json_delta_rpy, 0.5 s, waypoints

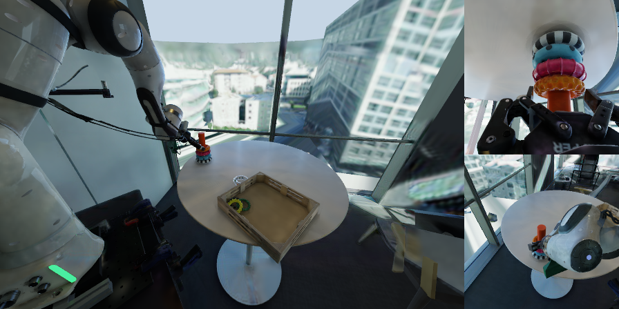R 586 347 100, 71 -10 -70, 13 99 -1, 88. Camera 202 -441 502, 55 69 -47, 78 -63 0

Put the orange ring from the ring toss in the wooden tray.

{"arm": {"position": {"x": 10.5, "y": 0.2, "z": -12.2}, "rotation": {"roll": 0.7, "pitch": 0.9, "yaw": 1.0}}}
